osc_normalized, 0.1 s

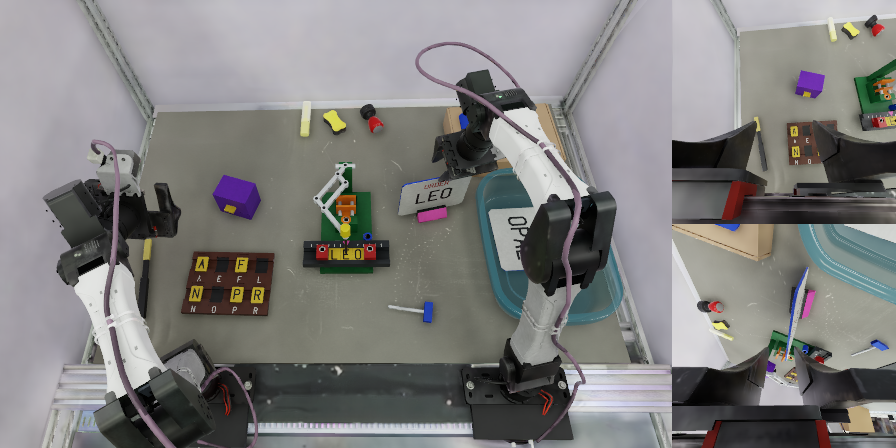R 414 -185 168, 27 5 -96, -93 -25 -28, 43. L 283 389 230, 86 -7 -50, -8 -100 1, 91. Camera -167 8 959, 49 4 -87, 1 -100 -4

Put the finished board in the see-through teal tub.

[0.005, 0.000, 0.002, 0.000, 0.000, 0.000, 0.06, 0.000, 0.000, 0.000, 0.000, 0.000, 0.000, -0.99]
